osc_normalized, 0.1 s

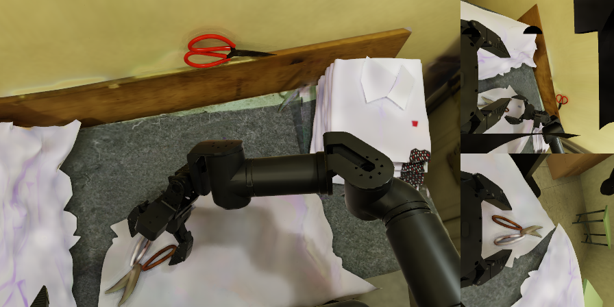R 286 235 34, -45 47 -76, 73 69 0, 107. L 268 436 251, 75 -34 -57, -42 -91 0, 108. Camera 173 67 1015, 31 -6 -95, -20 -98 0

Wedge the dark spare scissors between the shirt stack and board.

[0.002, 0.002, -0.010, 0.002, 0.004, -0.003, -0.97, 0.000, 0.000, 0.000, 0.000, 0.000, 0.000, -1.00]
